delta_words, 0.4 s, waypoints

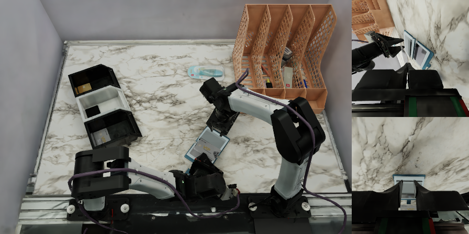R 159 923 456, 14 97 19, 83 -1 -55, 34. L 99 885 331, 48 52 70, -26 85 -46, 2. Camera 955, 0 87 49, 100 0 0

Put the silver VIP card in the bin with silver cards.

R right 4 down 7 near 6 tipnear 2 tipright 1 L left 11 down 1 near 5 tipleft 3 close 2
